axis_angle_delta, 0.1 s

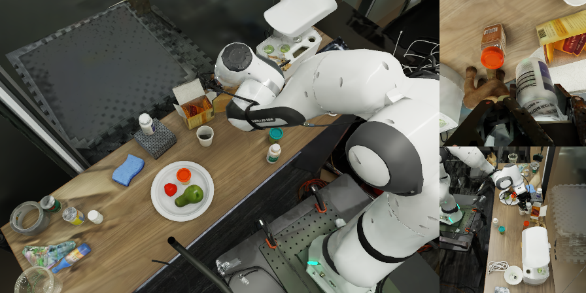R 619 43 205, 42 -15 -90, 35 93 1, 46. Camera 55 379 1046, 40 -23 -89, -50 -87 -1

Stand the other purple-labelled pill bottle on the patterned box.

position: -1.1 4.6 0.6; rotation: -0.21 0.39 0.90 2.8; gripper: 0.6
